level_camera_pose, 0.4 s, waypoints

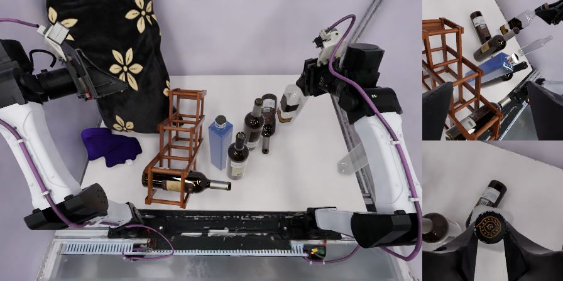R 265 498 487, -27 43 86, 95 -5 32, 29. L -246 401 389, 75 25 61, 61 -61 -50, 84. Camera 853, -3 87 49, 100 3 0
R566625372473543586595495532029 L439600347575525561561439450084

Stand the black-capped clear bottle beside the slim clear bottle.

R592638346491551586599501510000
